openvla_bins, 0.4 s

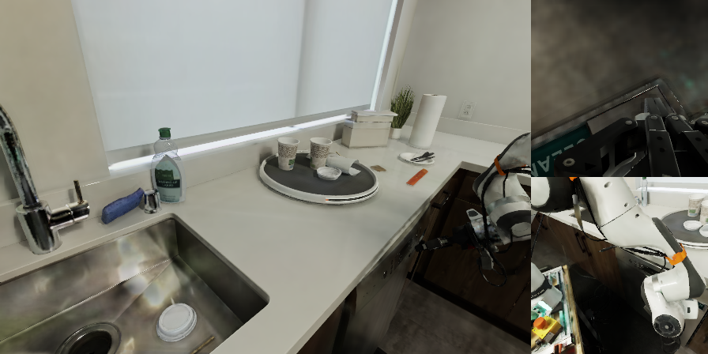R 536 248 901, -72 41 56, -66 -19 -72, 1. Camera 420, 5 -91 -42

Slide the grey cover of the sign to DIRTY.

129 127 129 128 127 129 0
